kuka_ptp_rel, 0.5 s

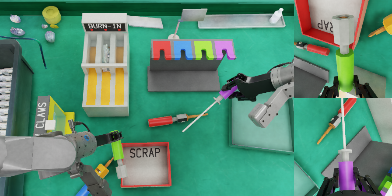R joints 34 55 -37 -84 -17 -46 62, 442 -235 172, 15 57 -81, 47 68 56, 26. L joints -107 45 147 -128 22 17 -24, 322 97 132, 31 -36 -88, -15 89 -43, 26. Camera 155 24 838, 38 -3 -93, -2 -100 2

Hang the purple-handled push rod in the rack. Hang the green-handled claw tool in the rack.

R: PTP_REL {A1 1.68, A2 1.15, A3 -2.89, A4 -0.01, A5 0.31, A6 0.39, A7 -1.81}
R: GRIP(0.0)
L: PTP_REL {A1 7.76, A2 -10.53, A3 -6.96, A4 12.36, A5 23.73, A6 -17.18, A7 9.08}
L: GRIP(0.0)
